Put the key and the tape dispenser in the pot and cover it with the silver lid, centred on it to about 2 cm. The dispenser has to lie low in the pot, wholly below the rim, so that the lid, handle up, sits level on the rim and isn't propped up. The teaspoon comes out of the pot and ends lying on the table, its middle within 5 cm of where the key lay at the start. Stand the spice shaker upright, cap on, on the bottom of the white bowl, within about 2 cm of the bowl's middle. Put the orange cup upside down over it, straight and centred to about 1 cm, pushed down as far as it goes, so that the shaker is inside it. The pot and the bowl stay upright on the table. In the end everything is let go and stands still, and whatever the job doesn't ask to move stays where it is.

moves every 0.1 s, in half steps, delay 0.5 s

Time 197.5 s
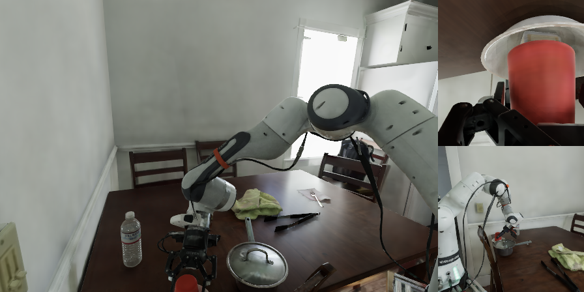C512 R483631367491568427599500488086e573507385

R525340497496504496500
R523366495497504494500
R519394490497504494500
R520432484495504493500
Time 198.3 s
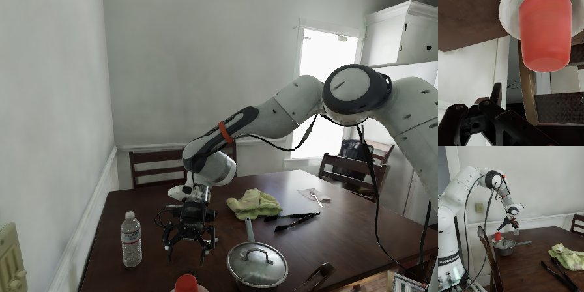C512 R480609371491569428599503490088e579497381

R520476484493506495500
R520478486494504495500
R515480490
R511486493
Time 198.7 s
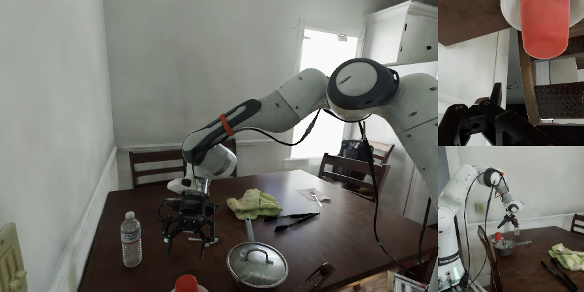C512 R480605371491570429599503490088e580494379

R504492496
hold
hold
R496504502
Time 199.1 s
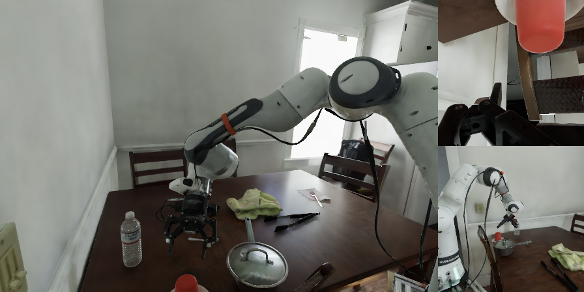C512 R482603369491568427599500488088e581493379

R496504502
R496504502
R496504502
R496504502
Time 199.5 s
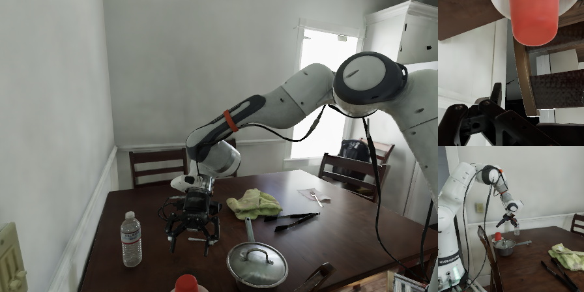C512 R483601368491568427599500488088e582491378

R496504502
R496504502
R496504502
R496504502
R496504502
R496504504
R496502504
R494500503
R494500503
R496500504
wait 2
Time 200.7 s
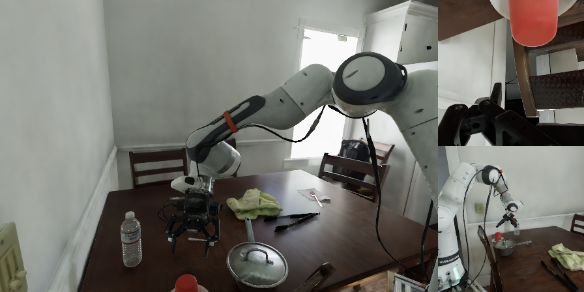C512 R483602368491568427599499488088e582492378

hold
hold
hold
hold
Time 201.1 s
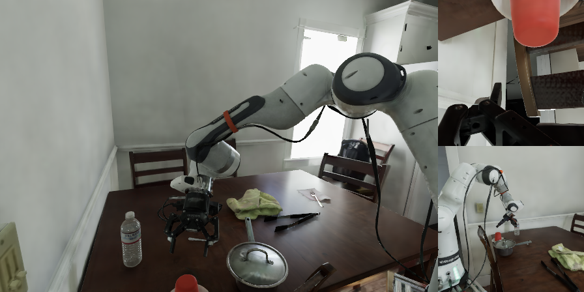C512 R483602368491568427599500487088e582492378

hold
hold
hold
hold
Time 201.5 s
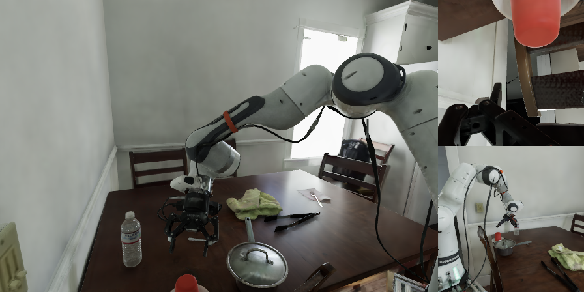C512 R483602368491567427599500487088e582492378

hold
hold
hold
hold
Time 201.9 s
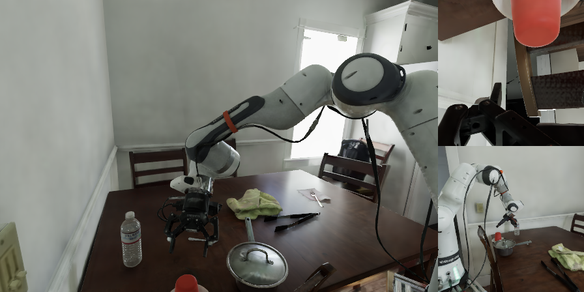C512 R483602368491568427599500488088e582492378

done
